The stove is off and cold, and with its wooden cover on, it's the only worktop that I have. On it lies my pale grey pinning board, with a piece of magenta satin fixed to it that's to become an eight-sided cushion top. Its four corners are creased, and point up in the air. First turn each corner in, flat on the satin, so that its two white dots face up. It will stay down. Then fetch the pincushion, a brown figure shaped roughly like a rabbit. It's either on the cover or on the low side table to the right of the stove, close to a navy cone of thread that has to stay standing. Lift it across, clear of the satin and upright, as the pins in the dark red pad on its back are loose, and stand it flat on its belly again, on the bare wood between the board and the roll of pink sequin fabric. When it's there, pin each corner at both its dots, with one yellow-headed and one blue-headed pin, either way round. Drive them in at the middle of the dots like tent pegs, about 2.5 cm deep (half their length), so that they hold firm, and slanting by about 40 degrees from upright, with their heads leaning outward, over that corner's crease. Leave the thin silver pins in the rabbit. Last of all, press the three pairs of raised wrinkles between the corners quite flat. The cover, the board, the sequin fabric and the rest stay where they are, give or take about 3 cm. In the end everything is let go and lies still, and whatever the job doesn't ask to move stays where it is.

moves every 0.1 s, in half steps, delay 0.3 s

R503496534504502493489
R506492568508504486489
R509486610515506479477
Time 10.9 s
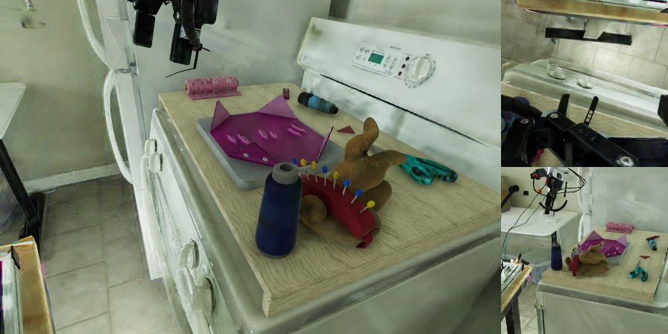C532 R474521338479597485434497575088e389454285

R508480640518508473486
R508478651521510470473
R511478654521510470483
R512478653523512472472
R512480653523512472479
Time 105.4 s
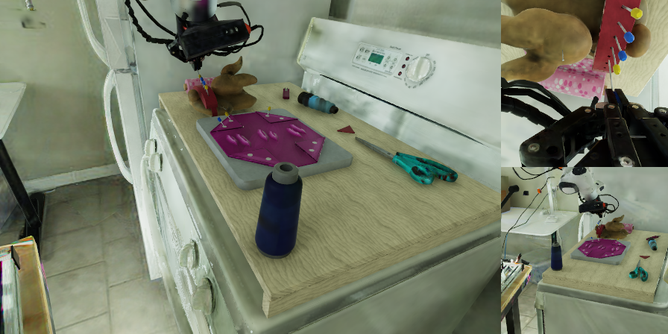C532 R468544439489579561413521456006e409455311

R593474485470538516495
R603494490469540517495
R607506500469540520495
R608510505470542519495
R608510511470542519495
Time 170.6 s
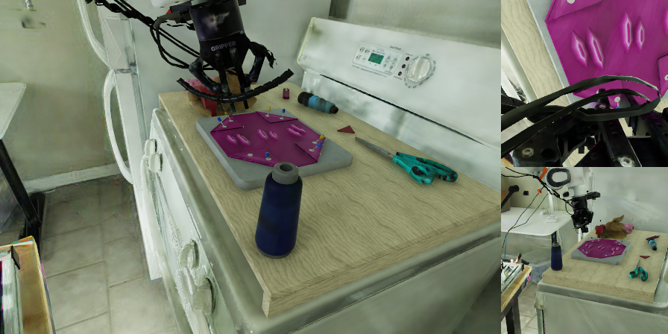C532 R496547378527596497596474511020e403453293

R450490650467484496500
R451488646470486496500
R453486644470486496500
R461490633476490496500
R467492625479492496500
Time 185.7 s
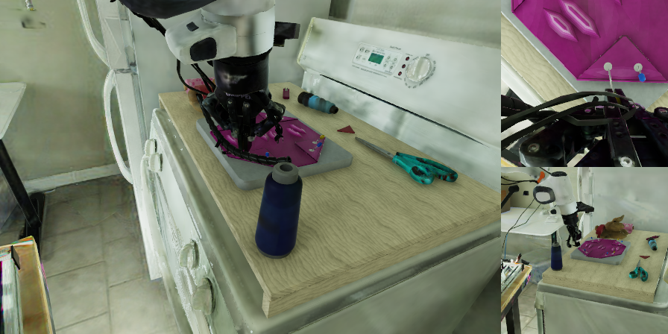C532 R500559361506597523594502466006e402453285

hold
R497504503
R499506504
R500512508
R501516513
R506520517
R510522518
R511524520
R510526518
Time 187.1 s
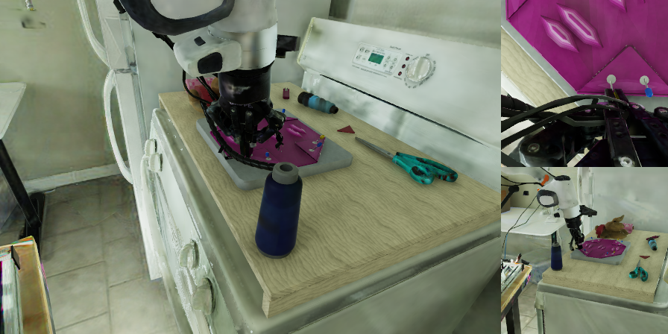C532 R501564364505597523594503466006e406453290

R501502504
R501502504
R501502504
hold
hold
hold
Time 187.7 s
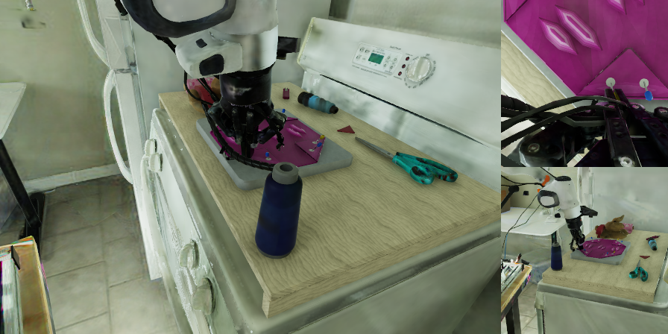C532 R502565365506597523594502466006e406453290

hold
R499502499500500500514
R499502499500500500514
R499502499499500501513
R497500497
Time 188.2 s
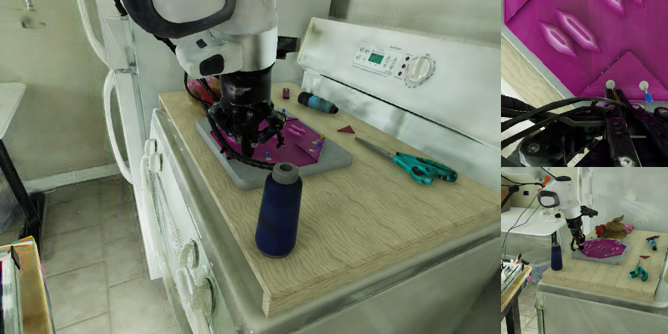C532 R502565365506597523594502466006e407453291

R497498497
R497498497
R497498497
R497498497
R497498497
R497498497
R499498496
R499498496
R499498496
R497472492
R496444487
R492418503494494500494
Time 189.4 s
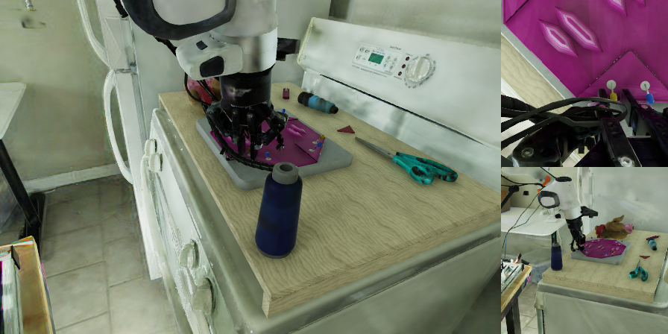C532 R502565365506597523594502466020e407453291

R489400517487488499494
R485422547479478499495
R485454572470472499500
R488492586465468502500
R493518598460468503500
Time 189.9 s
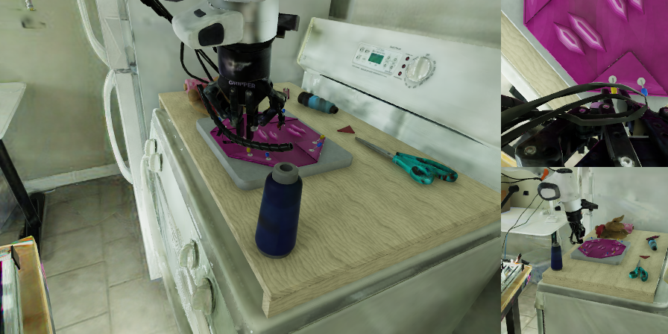C532 R500557365504598522595503470014e404453288

R505550583469478503500
R514570565477486500500
R520574537486494500500
R521566518490498499500
R523550511496500496500
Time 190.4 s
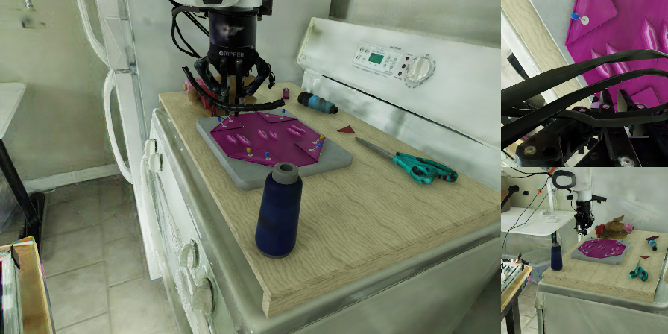C532 R494553380499600505600501490014e408453298

R520538511499500493500
R518530510499500493500
R516526507501500493500
R514526506500500494500
R511528506500500494500
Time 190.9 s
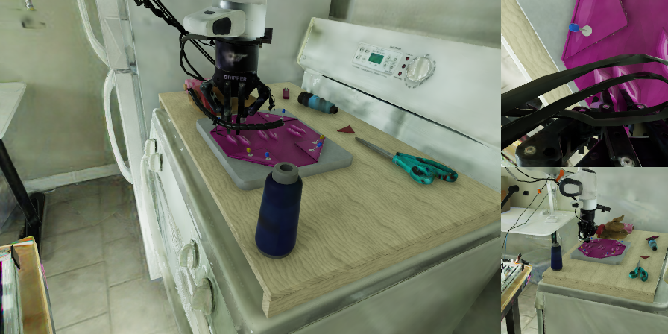C532 R494563382496600499600503492014e414455306

R511530506500500494500
R511534506501500493500
R510536504501500493500
R510536504501500493500
R508530503
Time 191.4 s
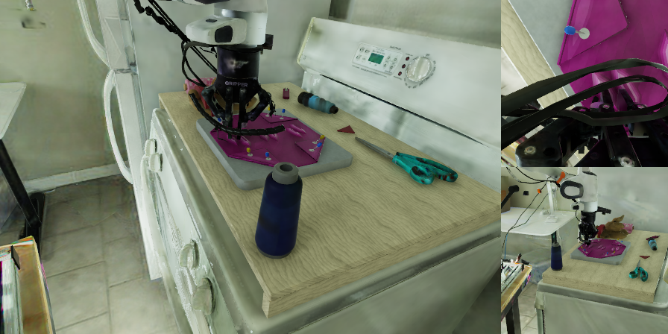C532 R495565383497600499600503492014e415455307

R508526503
R508506503
R508486503
R514468506
R520450508
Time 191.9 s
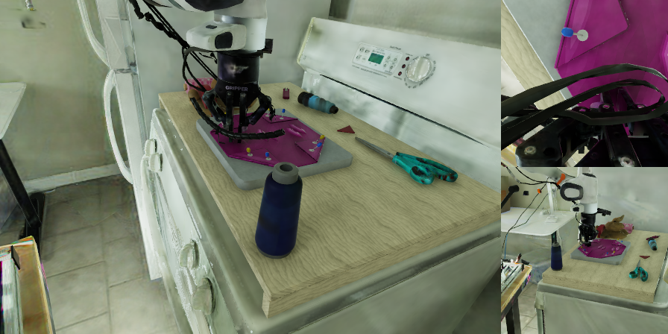C532 R495567383497600499600503492014e415455308

R540456514
R557470520
R574488525
R584504529
R582518531
R576526531
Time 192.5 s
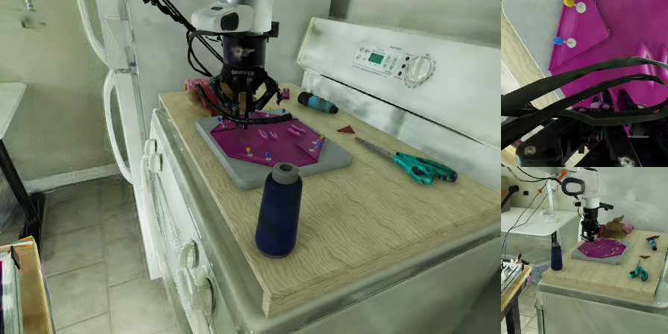C532 R498561385499600501600501492014e415455307

R554532525
R535534518
R521532513
R514528508
R513524507
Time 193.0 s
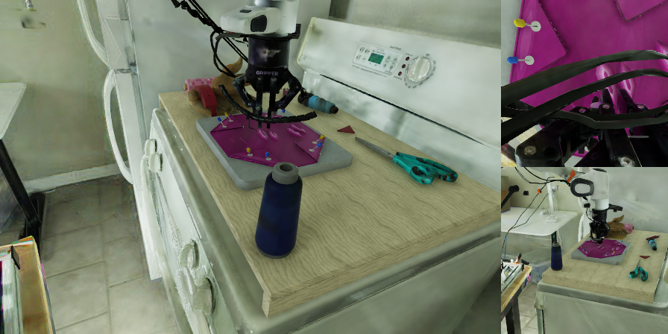C532 R510562389500600500600500491014e422458315

R513524507
R514526508
R514528508
R514532508
R514534508
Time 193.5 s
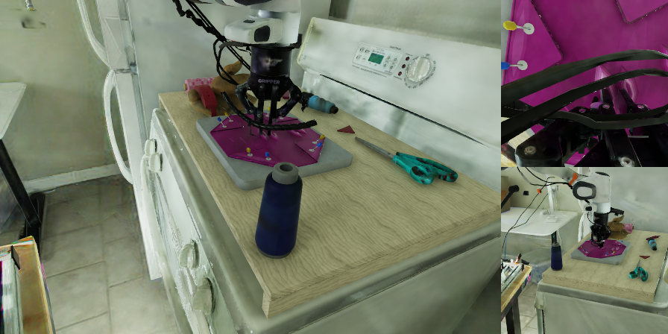C532 R511566389499600498600501491014e424459317

R514530508
R514528508
R514508508
R513486507
R520470511
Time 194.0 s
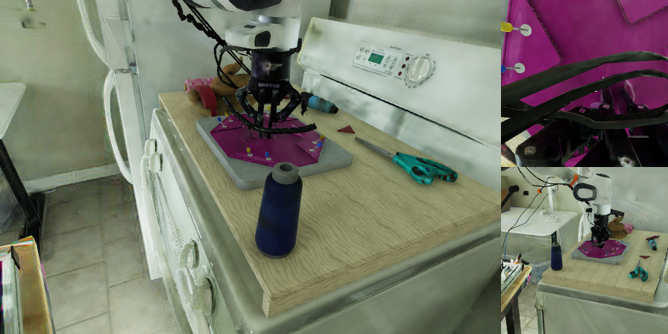C532 R511567389498600498600502491014e425460318

R524452513
R541460518
R557474522
R569490529
R581506535
R578520538
R574530536
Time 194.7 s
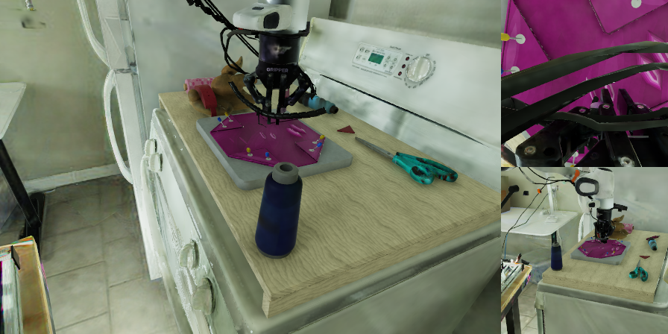C532 R516560392500600500600500491014e426461318

R552534529
R535536521
R520534514
R513528510
R511526508
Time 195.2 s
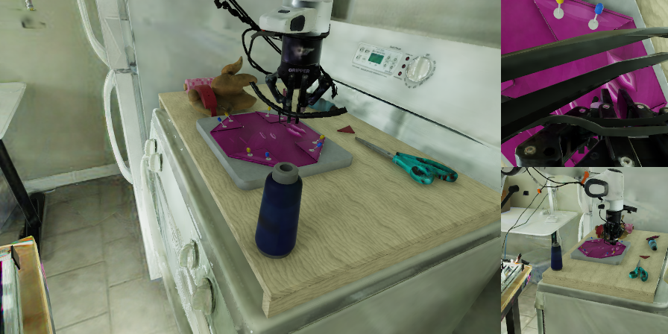C532 R526562396500600500600500491014e433466324

R511524508
R513528507
R513530507
R514534508
R514536508
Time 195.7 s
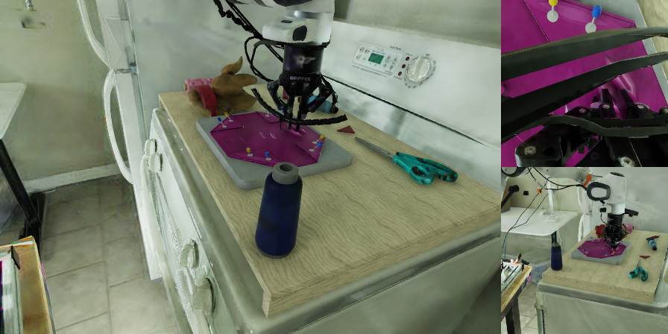C532 R527565397499600499600501491014e435467326

R514532508
R513528507
R513528507
R513528507
R513528507
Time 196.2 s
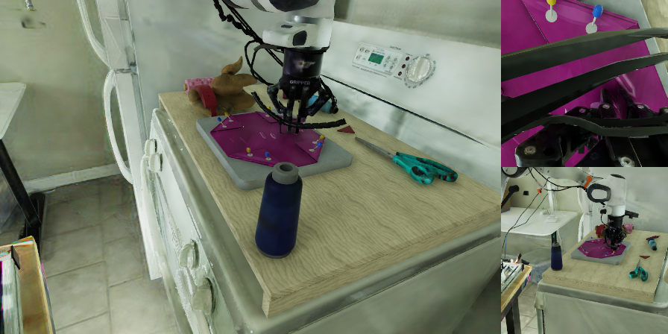C532 R526567397498600499600502491014e435468327

R513528507
R511528506
R507528504
R506528503
R504528501
R503528500
R503528500
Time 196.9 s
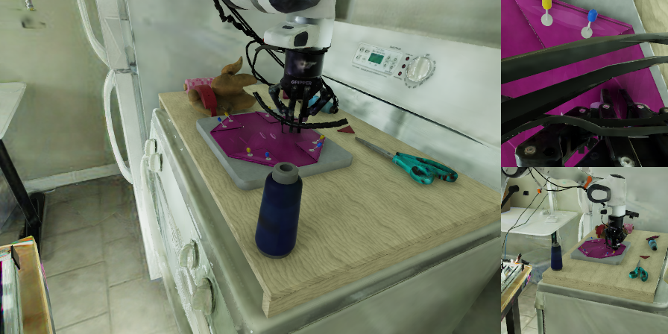C532 R528567398499600500600501492014e436468327

R501528501
R501528501
R501528501
R501528501
R501528501
R501528501
R501528501
R501528501
R501528501
R501528501
R501510501
R501492501
R503474500
R503458500
R501440501
R499426501
R483398492497486503513
R470376482497474503513
R456348470496462501528
